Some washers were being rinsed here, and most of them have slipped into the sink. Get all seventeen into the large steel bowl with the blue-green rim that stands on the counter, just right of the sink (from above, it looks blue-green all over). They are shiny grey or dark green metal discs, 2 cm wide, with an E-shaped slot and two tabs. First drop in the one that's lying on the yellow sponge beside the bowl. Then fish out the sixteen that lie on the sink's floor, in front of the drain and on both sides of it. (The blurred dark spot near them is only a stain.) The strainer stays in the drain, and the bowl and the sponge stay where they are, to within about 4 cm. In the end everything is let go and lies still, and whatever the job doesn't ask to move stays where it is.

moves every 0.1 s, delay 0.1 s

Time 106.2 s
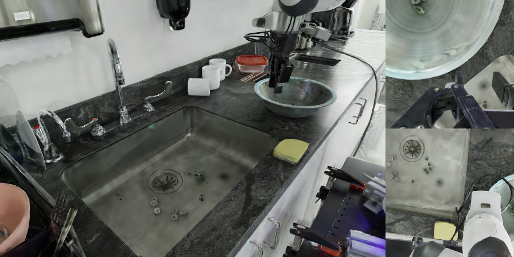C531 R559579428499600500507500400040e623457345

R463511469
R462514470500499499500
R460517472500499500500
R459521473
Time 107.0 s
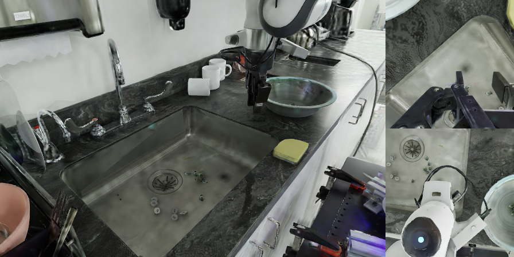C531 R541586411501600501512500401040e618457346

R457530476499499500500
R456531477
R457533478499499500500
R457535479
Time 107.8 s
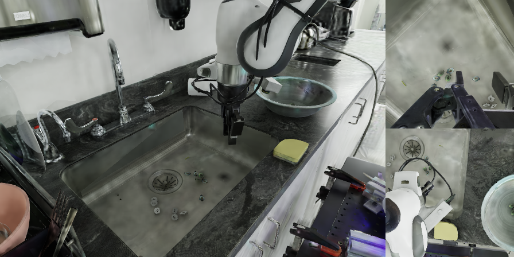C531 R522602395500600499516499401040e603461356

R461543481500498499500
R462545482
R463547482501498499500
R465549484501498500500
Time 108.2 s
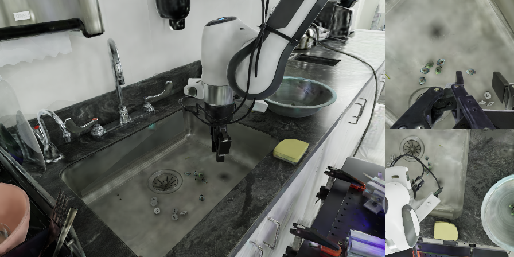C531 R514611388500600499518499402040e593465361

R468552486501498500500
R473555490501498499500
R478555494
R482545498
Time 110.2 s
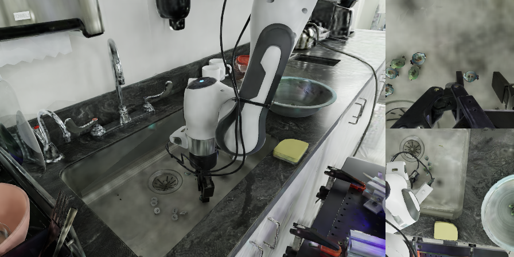C531 R504641382500600498520498402040e570484371

R496511502
R497511501
R497508500
R498505501
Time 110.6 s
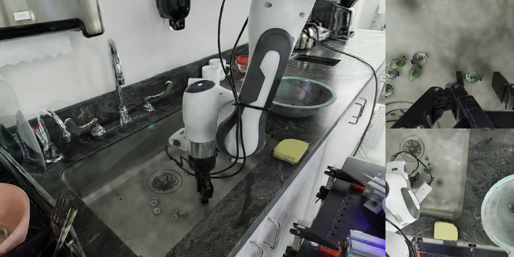C531 R504643383500600499520499402040e568486371

hold
R500498502
R501497501
R501497500
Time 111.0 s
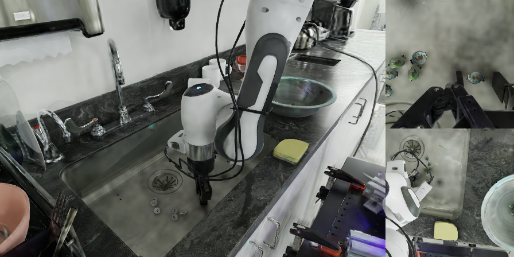C531 R503644383501600500520500402040e567487371

R502498499
R502498499
R502498499
R502498499
R502498499
R502498499
R502498499
R502498499
R502498499
R502498499
R501498499
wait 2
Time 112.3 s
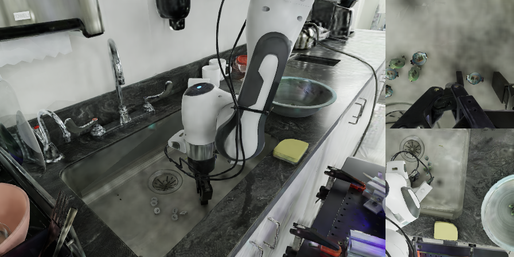C531 R503644383501600500520500402040e567486370

hold
hold
hold
R500500500500499500460
R500500500500499500460
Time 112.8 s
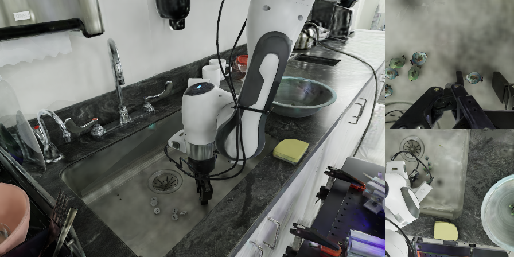C531 R503644383501600500520500402038e568486370

R500500501500499500463
R500500501500499500473
R500500501500499500480
R500500501500500500480
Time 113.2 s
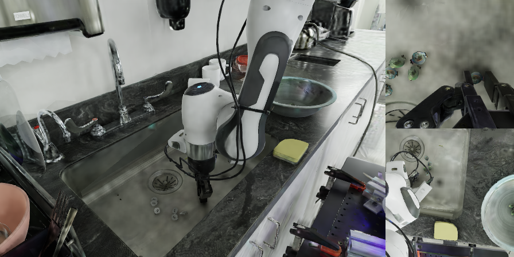C531 R503644383501600500521500402020e568486370

R500500501500500500480
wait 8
R500485500
R500470500
R507449506500501500490
R516432512499502499490
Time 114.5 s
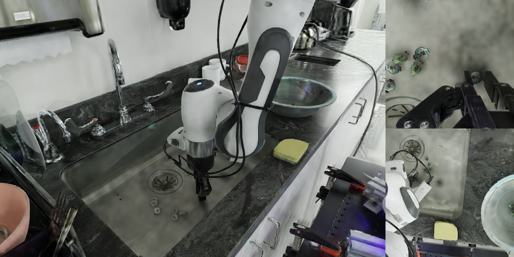C531 R502639383499600500521500402020e572482370

R530425521499504499490
R540424527499504498490
R548429532499505498490
R552435532499505498490
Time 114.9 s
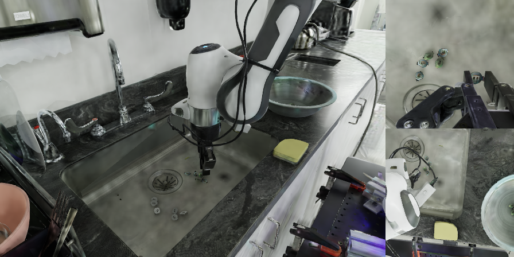C531 R507621391499600500518501402020e584472368

R553440533499505499490
R553444533499504500490
R553447535498504500490
R554449537498504500490
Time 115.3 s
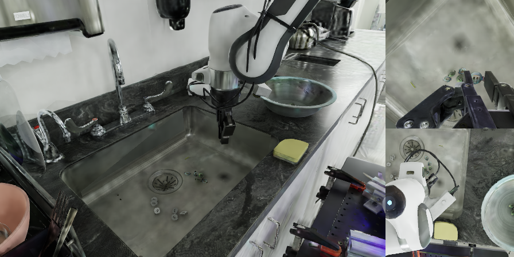C531 R522604404500600501513501401020e600463361

R547457533498505500490
R540465527498505501490
R533472522498505501490
R529477520498504501490
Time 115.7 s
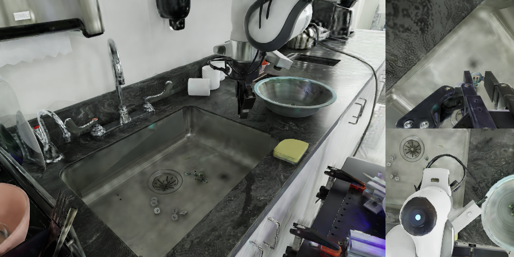C531 R536591416501600502509502400020e611459354

R528479521497504502490
R528480522497504502490
R529481524497505502490
R529482524497505502490
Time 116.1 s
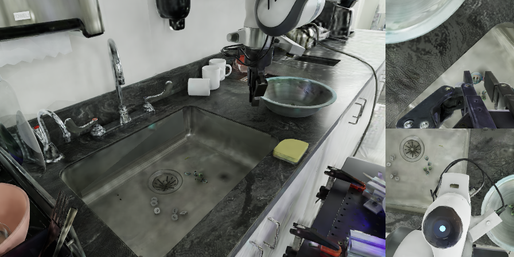C531 R546586424502600502505502400020e615458351

R529484525498505502490
R528485526498504502490
R528487527498504502490
R528489529498504501490
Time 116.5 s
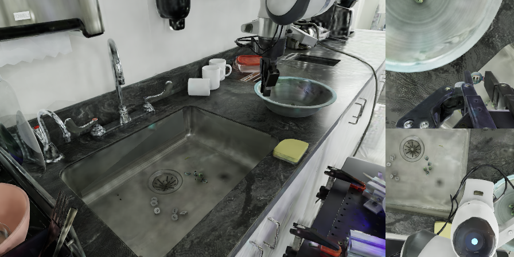C531 R556582433501600502499502400020e619457350

R528493531498504501490
R528496532498504501490
R529501533498504500490
R528506534498504500490
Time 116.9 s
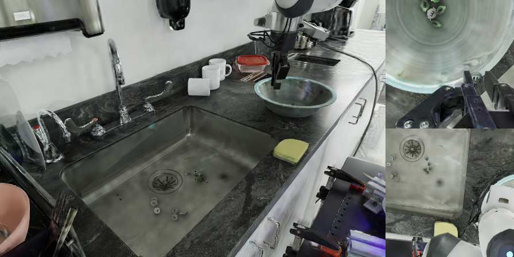C531 R567580442500600502494502400020e620457351

R527514535498503500490
R526520536498503500490
R523527536498503500490
R520532536499504500490
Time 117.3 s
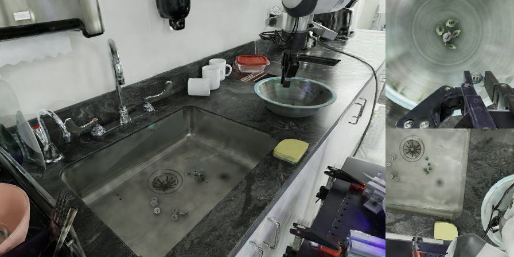C531 R576583448500600500490500400020e620458355

R511526528
R507527525
R504526522500502501490
R504526522
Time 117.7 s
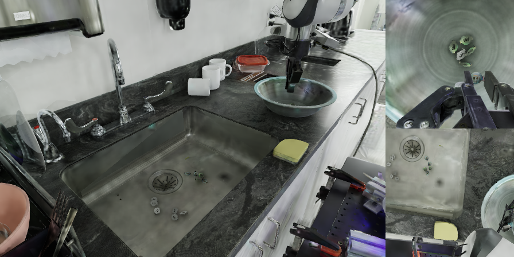C531 R582590454501600499487500401020e617459362

R502520519
R500519517500502501490
R498517516
R497516515
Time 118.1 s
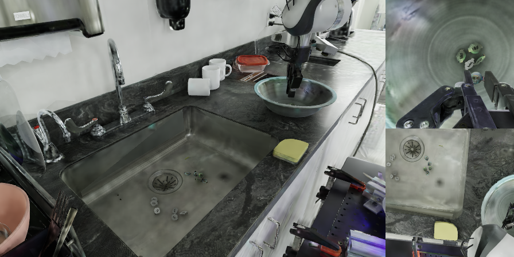C531 R584595456502600500486500401020e615461366

R498515514500502502490
R498515514500503502490
R498514513500503502490
R497514513500502502490
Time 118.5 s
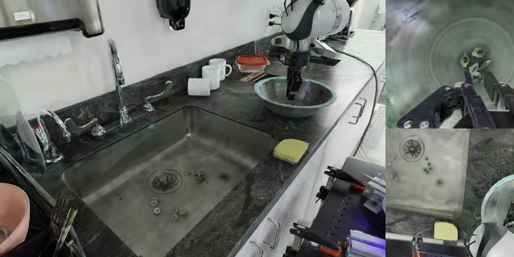C531 R585599457502600499485500401020e614461369

R497513513
R496511512
R496508512
R495506511
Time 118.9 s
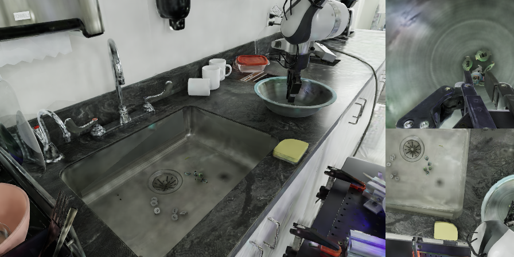C531 R586601458502600499484500401020e614462371

R495504511
R495504511
R495504510
R496504509
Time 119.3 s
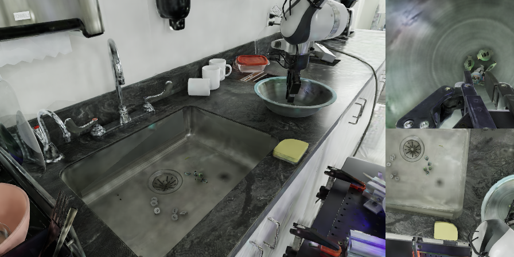C531 R585601459501600499484500401020e613463372

R497504506
R498503503
R498501501
R498499499
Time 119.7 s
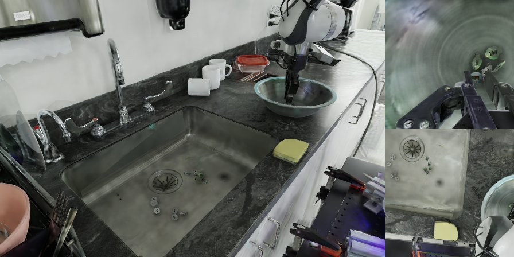C531 R585603461500600499483499401020e612463374

R498498498
R499498498
R500498498
R501498498
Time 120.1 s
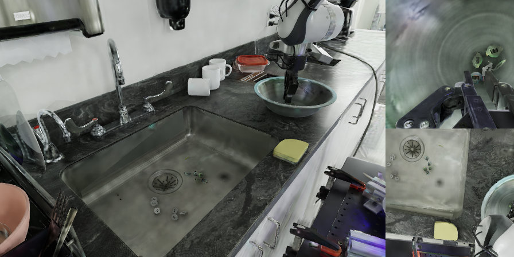C531 R584603461500600499484499401020e612464374

R501498498
R501498498
R501498498
R501498498
R500498498
R500499498
R501499498
R501500497
R501500497
R501500498
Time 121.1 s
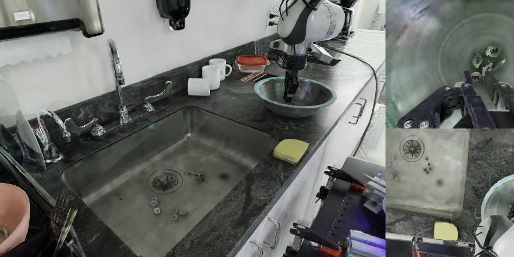C531 R584602461500600500484500401020e612463374

hold
hold
hold
hold
R500495500500501500520
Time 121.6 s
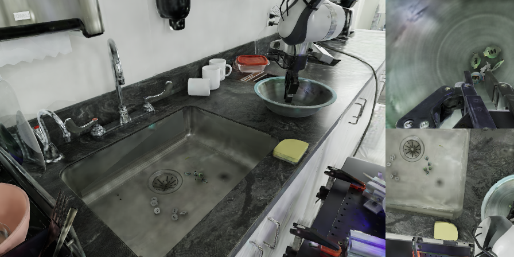C531 R585602461500600499484499401020e612463373

R500490500500501500520
R491469493500502500520
R483449486500503500512
R475446479500503499500
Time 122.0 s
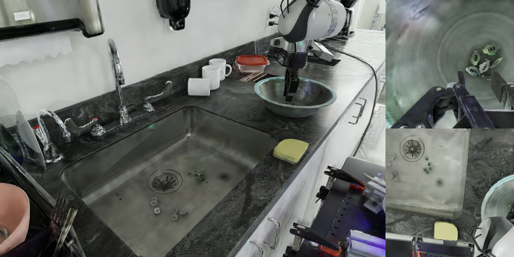C531 R583597460499600500482500402040e614462369

R471449475500503499500
R470462472500503498500
R471474471500504497500
R471484470500504497500
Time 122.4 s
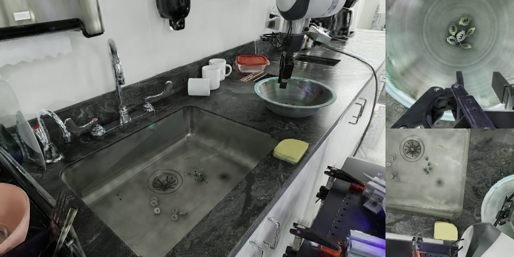C531 R574584454497600500480499402039e617459360

R470489470500504496500
R469493470500504496500
R468495471500504496500
R468498471500504497500
